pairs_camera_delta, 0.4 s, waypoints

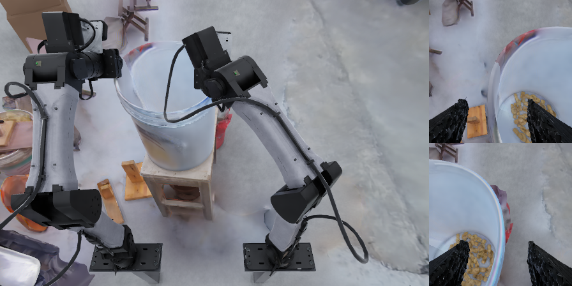R 6 -187 685, 2 -38 93, 100 5 0, 54. L -278 -215 695, 6 -35 94, 100 1 -6, 54. Camera 1296, -1 -57 -82

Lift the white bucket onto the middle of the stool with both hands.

R: position x=+7 y=+0 z=-10 rotation rx=+1.4 ry=+0.6 rz=+1.6 grip=+1 | L: position x=+0 y=+1 z=-6 rotation rx=+0.8 ry=+0.8 rz=-0.1 grip=+1
